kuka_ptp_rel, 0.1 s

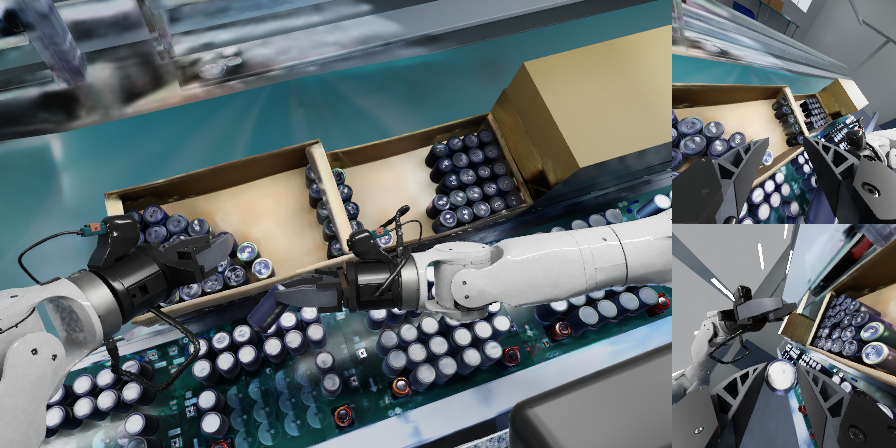R joints -45 -46 -2 -112 104 -9 15, 295 142 264, 23 97 3, 54 -10 -84, 35. L joints 139 -15 -132 -122 -96 41 -16, 382 211 309, 49 -69 -53, -49 -73 49, 52. Camera 98 129 834, 44 -14 -89, -31 -95 0

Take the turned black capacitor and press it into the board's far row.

R: PTP_REL {A1 1.56, A2 0.10, A3 -0.69, A4 -0.14, A5 -2.06, A6 1.84, A7 -1.01}
R: GRIP(0.0)
L: PTP_REL {A1 0.04, A2 0.49, A3 0.37, A4 -1.10, A5 -1.23, A6 -0.44, A7 3.40}
L: GRIP(46.8)
